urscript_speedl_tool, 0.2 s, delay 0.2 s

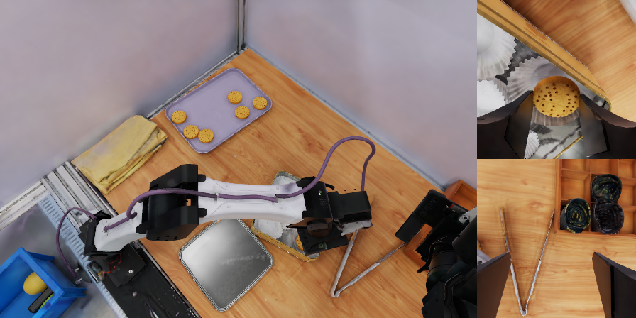R 361 490 82, 63 57 53, 73 -19 -66, 86. L 179 722 115, 32 94 -10, 20 -17 -96, 48. Camera 764, 0 90 43, 100 0 0

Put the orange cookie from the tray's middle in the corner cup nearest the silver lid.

speedl(in_tool([0.000, 0.000, 0.000, 0.00, 0.00, 0.00]), a=5) # right
rq_move(0) # right
speedl(in_tool([-0.002, -0.002, 0.000, 0.00, 0.00, 0.00]), a=5) # left
rq_move(146) # left
